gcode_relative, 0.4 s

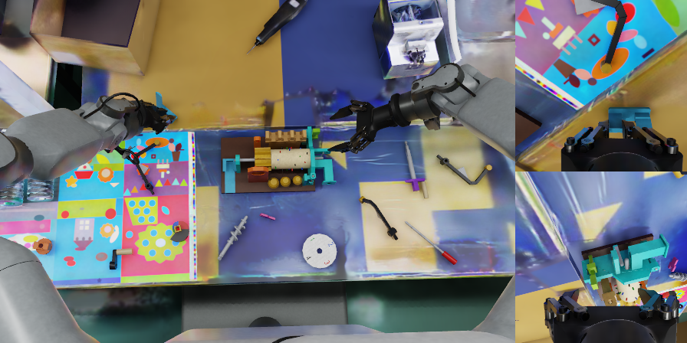R 502 -165 121, -1 72 -69, -97 15 17, 88. L 593 239 43, 39 -33 -86, 67 74 1, 20. Camera 136 23 1135, 26 -1 -96, -3 -100 0

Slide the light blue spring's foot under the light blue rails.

T1 G91 G1 X-13.9 Y-0.8 Z5.4 A0.4 B6.0 C-6.0 S89.0
T2 G91 G1 X1.2 Y-1.1 Z33.8 A-0.1 B-0.3 C0.1 S0.0
